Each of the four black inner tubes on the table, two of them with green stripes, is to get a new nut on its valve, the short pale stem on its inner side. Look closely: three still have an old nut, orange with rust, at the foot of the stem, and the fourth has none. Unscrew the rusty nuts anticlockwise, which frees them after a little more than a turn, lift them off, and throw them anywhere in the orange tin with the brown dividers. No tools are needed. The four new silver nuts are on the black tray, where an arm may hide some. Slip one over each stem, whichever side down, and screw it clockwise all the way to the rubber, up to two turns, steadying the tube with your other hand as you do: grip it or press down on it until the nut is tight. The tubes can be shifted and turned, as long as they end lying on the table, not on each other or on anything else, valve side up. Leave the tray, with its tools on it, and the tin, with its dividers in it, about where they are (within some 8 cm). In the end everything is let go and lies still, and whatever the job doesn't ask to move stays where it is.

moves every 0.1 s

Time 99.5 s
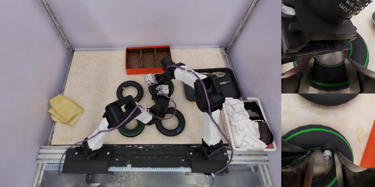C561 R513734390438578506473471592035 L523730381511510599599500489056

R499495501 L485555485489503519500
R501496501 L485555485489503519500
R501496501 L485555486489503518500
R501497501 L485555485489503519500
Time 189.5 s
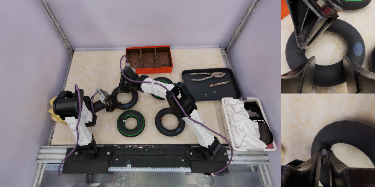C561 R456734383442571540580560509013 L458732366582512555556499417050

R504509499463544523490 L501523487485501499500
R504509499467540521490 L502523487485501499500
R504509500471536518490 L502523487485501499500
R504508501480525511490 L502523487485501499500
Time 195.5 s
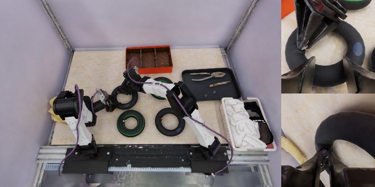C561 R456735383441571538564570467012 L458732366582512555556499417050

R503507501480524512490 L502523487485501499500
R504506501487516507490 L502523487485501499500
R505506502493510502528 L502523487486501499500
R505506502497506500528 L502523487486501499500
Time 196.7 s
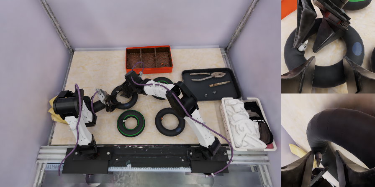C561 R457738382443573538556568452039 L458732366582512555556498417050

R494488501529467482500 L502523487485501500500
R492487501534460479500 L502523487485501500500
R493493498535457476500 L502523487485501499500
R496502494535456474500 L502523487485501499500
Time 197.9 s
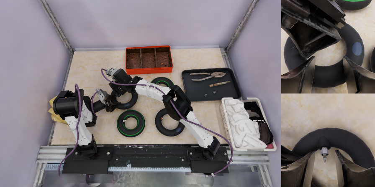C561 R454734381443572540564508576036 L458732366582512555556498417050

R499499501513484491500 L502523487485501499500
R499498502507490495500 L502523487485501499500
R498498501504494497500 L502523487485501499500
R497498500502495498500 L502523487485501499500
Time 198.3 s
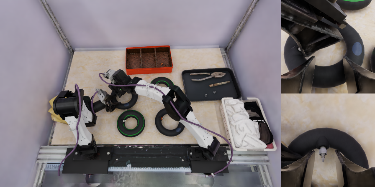C561 R454734382443572540557500582036 L458732366582512555556498417050

R497498500502496499500 L502523487485501499500
R496498500501497499500 L502523487485501500500
R497498499 L502523487485501500500
R497498499 L502523487485501499500
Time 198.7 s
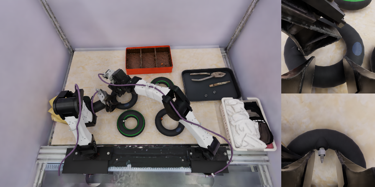C561 R454734382444572540555497583036 L458732366582512555556498417050

R498499498 L502523487486501499500
R498500498 L502523487486501499500
R498500498 L502523487485501499500
R499500498 L502523487485501500500
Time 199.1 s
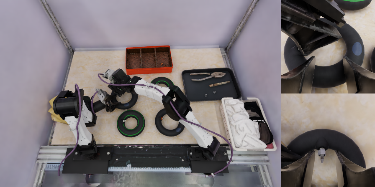C561 R454734382444572540555497583036 L458732366582512555556498417050

R499500498 L502523487485501500500
L502523487485501500500
L502523487486501499500
L502523487485501499500
R499501499500498501500 L502523487485501499500
R499501498499495501500 L502523487485501499500
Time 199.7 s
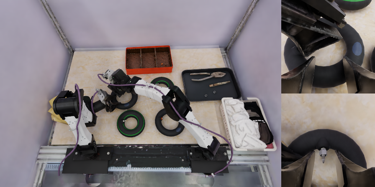C561 R454734382443572539554498584036 L458732366582512555556498417050

R499501498499495501465 L502523487485501499500
R500501499500496501465 L502523487485501499500
R502501501501498500478 L502523487485501499500
R502501501500499500489 L502523487486501500500
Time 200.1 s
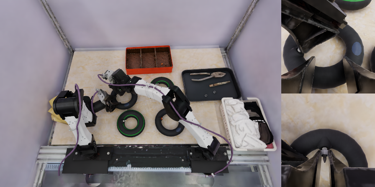C561 R453734381442572537552498585012 L458732366582512555556498417050

R502502501500499500489 L502523487486501500500
R502502501500499500489 L502523487486501500500
R502503502494506504490 L502523487486501500500
R501504503488513508490 L502522487486501500500
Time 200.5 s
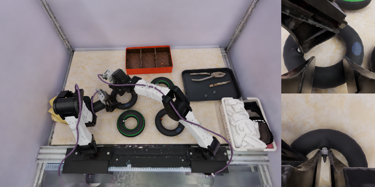C561 R453734381441572537552499585012 L458732366582512555556498417050

R502504504479524513490 L501522487486501500500
R502505503471532518490 L501523487486501500500
R502506503466538521490 L501523487486501500500
R503507503463542522490 L502523487486501499500
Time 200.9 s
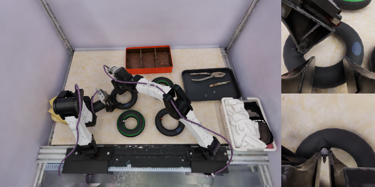C561 R453734382440572536570526566012 L458732366582512555556498417050

R504506503462543522490 L502522487486501500500
R505507503462544522490 L502522487486501500500
R505507502462545521490 L502523487486501500500
R505507501462545521490 L502523487486501500500
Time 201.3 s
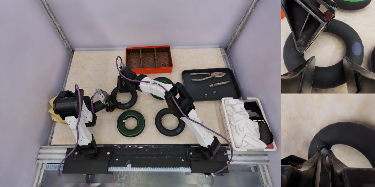C561 R454734382438571535578558521012 L458732366582512555556498417050

R505508501461545520490 L502522487486501500500
R506508502461545520490 L502522487486501500500
R506508502465541517490 L501522487486501500500
R506507502470536514490 L501523487486501500500
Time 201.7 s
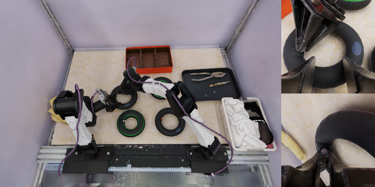C561 R454735382438570534564571471012 L458732366582512555556498417050

R505507502479526509490 L501523487486501500500
R505506503487518504490 L502522487486501500500
R504506503493511501528 L502522487486501500500
R505506503497508499528 L502523487486501500500
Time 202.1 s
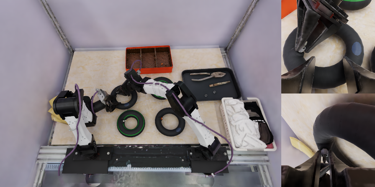C561 R454735382438571534554570453014 L458732366582512555556498417050

R505506503499506499525 L502522487486501500500
R505505503499505498500 L502522487486501499500
R503502503500504499500 L502522487486501500500
R501497503 L501523487486501500500
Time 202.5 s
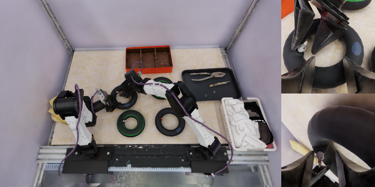C561 R456737382440572535553568449039 L458732366582512555556498417050

R501497502 L502523487486501500500
R499495501507494496500 L501523487486501500500
R498492500513486493500 L502522487486501500500
R497491500522475487500 L502523487486501500500
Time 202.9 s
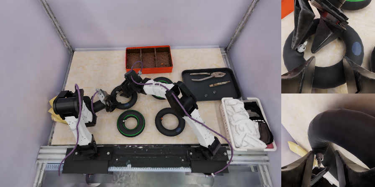C561 R456738382441572536557569455039 L458732366582512555556498417050

R495489501529466483500 L502522487486501499500
R493489501534460480500 L501523487486501500500
R494498497536457478500 L501522487486501500500
R497508494536456475500 L502522487486501500500
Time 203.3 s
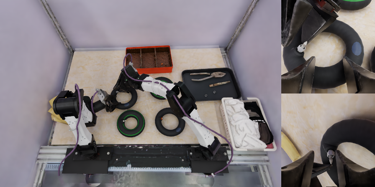C561 R454731384439569539575567497039 L458732366582512555556498417050

R499513492536456473500 L502523487486501500500
R499510494536455473500 L502522487486501500500
R499506496537455474500 L502522487486501499500
R498503497538455475500 L502523487486501500500
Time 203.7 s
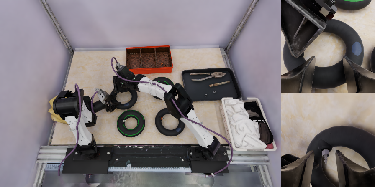C561 R453733382440571538578541546039 L458732366582512555556498417050

R499503497538455475500 L502522487486501500500
R498504498534460478496 L502522487486501500500
R498503499530464480500 L501523487486501500500
R498502501521475487500 L501523487486501500500
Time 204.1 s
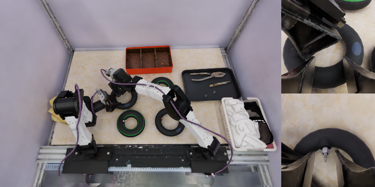C561 R453734381441572537561509579036 L458732366582512555556498417050

R498501503513483492500 L502523487486501500500
R498501503507490495500 L502522487486501500500
R498500503504494497500 L502522487486501500500
R497500502502495498500 L501523487486501500500
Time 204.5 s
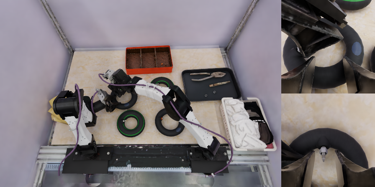C561 R453734381442572538554500584036 L458732366582512555556498417050

R496500501501496499500 L502523487486501500500
R497501501501497500500 L502522487486501500500
R498502499 L502522487486501500500
R499501498 L501523487486501500500
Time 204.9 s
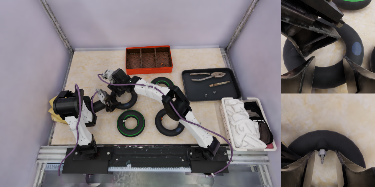C561 R453734382441572538552497586036 L458732366582512555556498417050

R499501498 L501523487486501500500
R499501498 L502522487486501499500
R499501498 L502523487486501500500
R499501499 L502523487486501500500
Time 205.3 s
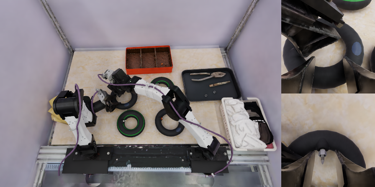C561 R453734382441572537551497586036 L458732366582512555556498417050

L502522487486501500500
L502522487486501500500
L502522487486501500500
L502523487486501500500
L501522487486501500500
R500500499499499500500 L501522487486501500500
R499500497499497500500 L501523487486501500500
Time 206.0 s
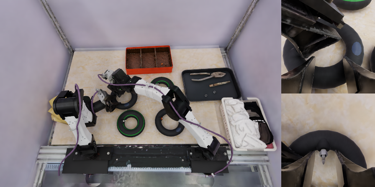C561 R452734381441572536551498586036 L458732366582512555556498417050

R499500498499497500465 L502523487486501500500
R500500499500498500465 L502523487486501500500
R500499500500499499478 L502522487486501500500
R500499500501499499489 L502522487486501500500
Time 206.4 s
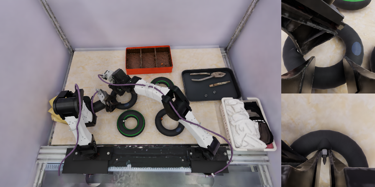C561 R452734381440572535550499587013 L458732366583512555556498417050

R500498500501499499489 L502523487486501500500
R500498500501499500489 L501522487486501500500
R500499501 L501522487486501500500
R499501501 L501523487486501500500
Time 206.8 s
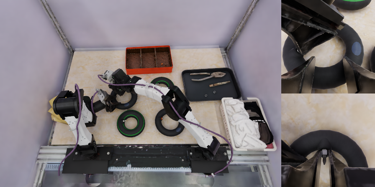C561 R452734381440572535549499587013 L458732366583512555556498417050

R499501502494507503490 L502523487486501500500
R500501502488513507490 L502523487486501500500
R501501503478524512490 L502522487486501500500
R502502504471533517490 L502522487486501500500
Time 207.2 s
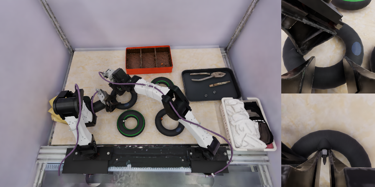C561 R452734381440572535558509581013 L458732366583512555556498417050

R502502503465538520490 L502522487486501500500
R503503503462541522490 L502523487486501500500
R504504502461543522490 L501522487486501500500
R504505502461544523490 L501522487486501500500
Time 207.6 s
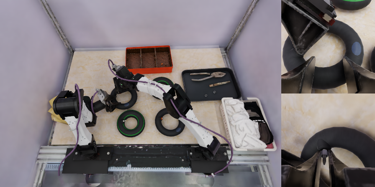C561 R453735382440572533575538553013 L458732366583512555556498417050

R505505502461545522490 L501523487486501500500
R505505501461545521490 L502523487486501500500
R505505501461545521490 L502522487486501500500
R506506500461545520490 L502522487486501500500
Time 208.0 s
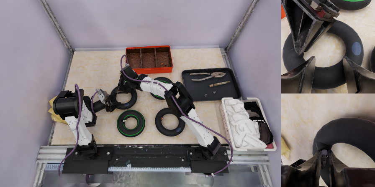C561 R453735382438571532575566497013 L458732366582512555556498417050

R506505501466541518490 L502522487486501499500
R507505501470537515490 L502523487486501500500
R506504502479526510490 L502522487486501500500
R506504502487518506490 L502522487486501500500
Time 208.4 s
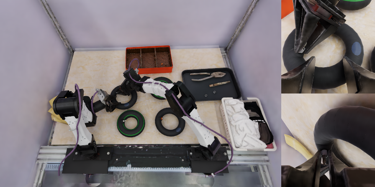C561 R454736382438571532558570458013 L458732366582512555556498417050

R506504502493511502528 L501522487486501500500
R506504502497508501528 L501522487486501500500
R507504502498506500525 L502522487486501500500
R506502503499505500500 L502523487486501500500
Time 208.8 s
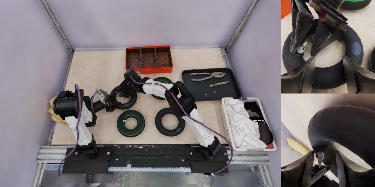C561 R454738381439572532555568452039 L458732366582512555556498417050

R504497504500504500500 L502523487486501500500
R504497503 L501523487486501500500
R504497501 L502523487486501500500
R502496500507494495500 L502522487486501500500
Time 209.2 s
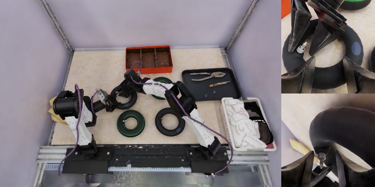C561 R454737382439572534553569451039 L458732366582512555556498417050

R499494500513487492500 L502523487486501500500
R498493500522476487500 L501523487486501500500
R496490501530467483500 L501523487486501500500
R493490501535460481500 L502522487486501500500
